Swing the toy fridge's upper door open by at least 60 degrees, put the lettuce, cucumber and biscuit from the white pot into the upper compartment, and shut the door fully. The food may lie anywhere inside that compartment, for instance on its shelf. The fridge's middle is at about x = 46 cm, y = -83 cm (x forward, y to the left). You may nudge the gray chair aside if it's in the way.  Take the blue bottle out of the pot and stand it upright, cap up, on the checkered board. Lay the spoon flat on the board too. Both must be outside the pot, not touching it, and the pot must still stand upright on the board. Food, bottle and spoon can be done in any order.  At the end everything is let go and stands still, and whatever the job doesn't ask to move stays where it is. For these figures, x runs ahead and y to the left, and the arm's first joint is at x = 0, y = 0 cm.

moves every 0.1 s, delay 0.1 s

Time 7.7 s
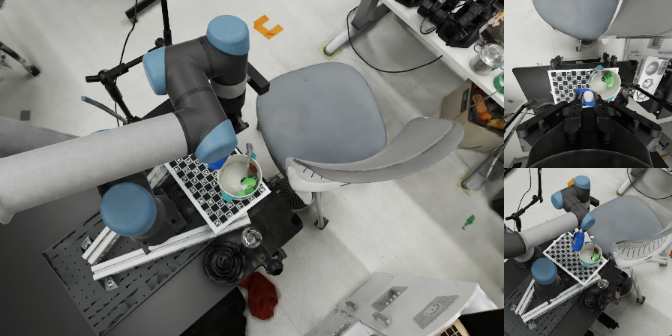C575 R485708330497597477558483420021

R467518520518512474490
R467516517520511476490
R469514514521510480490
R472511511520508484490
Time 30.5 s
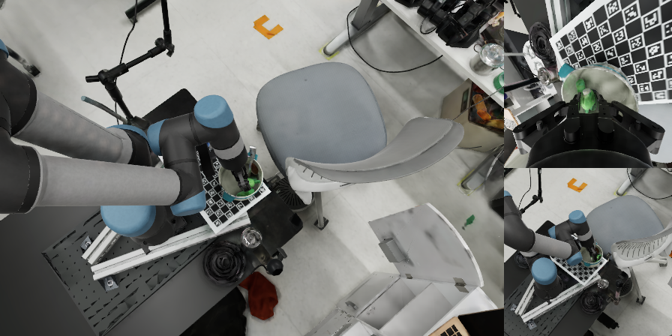C575 R497741303522591466475540588027

hold
hold
hold
hold
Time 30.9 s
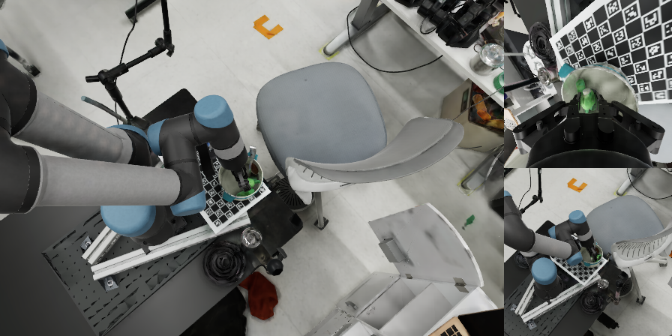C575 R497741303522591466475540588027

R499492502
R498484503
R497475505
R496473505
R497462507
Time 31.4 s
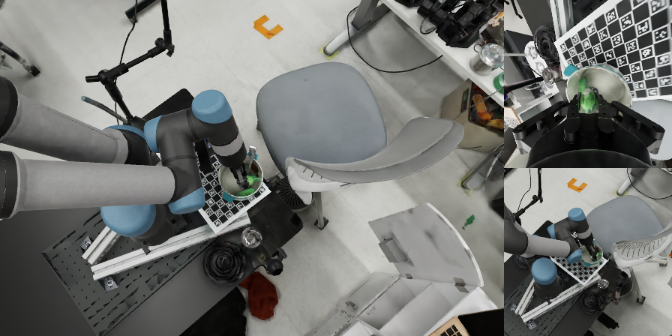C575 R495736304522591465475539588027

R497453507500501499490
R510448497501504497490
R522451486501508495490
R535458475502510494490
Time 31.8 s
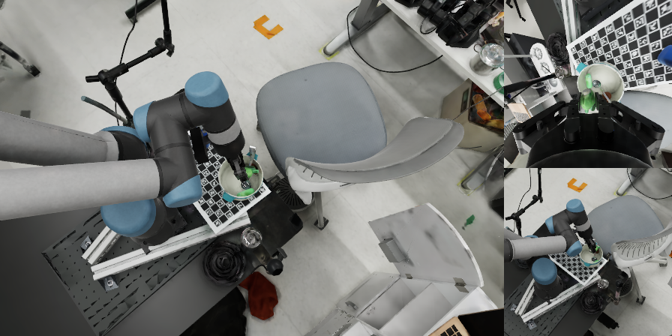C575 R496720305522591465478539589027

R539463472501511494490
R541468469502511494490
R541468469501511494490
R534472473502509495490
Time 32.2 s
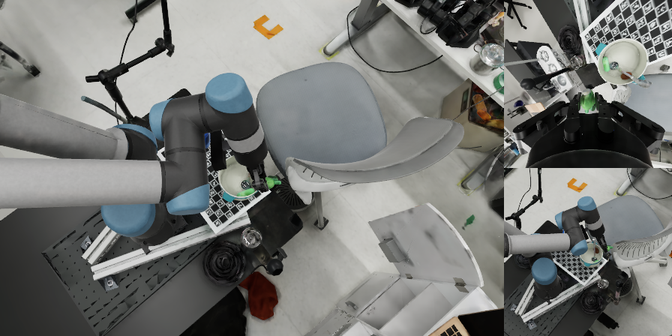C575 R510707294524590464493539592027

R529476477501507496490
R516487487501504497490
R508494494
hold
